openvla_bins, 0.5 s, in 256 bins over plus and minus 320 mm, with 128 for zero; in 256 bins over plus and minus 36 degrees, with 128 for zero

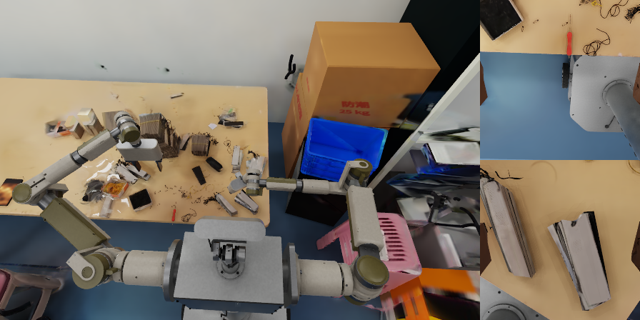R -3 134 1298, -19 28 94, 87 -39 30, 84. L -382 33 1106, 1 56 83, 100 0 -1, 84. Camera 1320, 0 -56 -83

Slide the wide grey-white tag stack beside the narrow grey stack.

120 117 106 128 151 156 255 128 128 128 128 128 128 255
